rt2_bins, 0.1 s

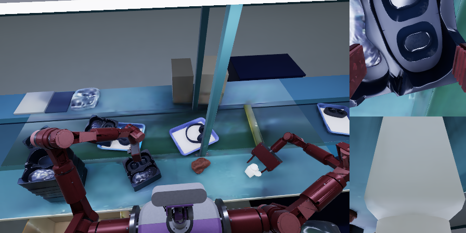R 360 -531 64, -23 49 -84, -90 -44 -2, 91. L 456 222 158, 1 0 -100, 99 16 1, 59. Camera -128 17 1215, 65 -4 -76, -7 -100 -1

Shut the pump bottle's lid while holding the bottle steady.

0 127 130 124 128 128 128 0 128 128 128 128 128 128 93
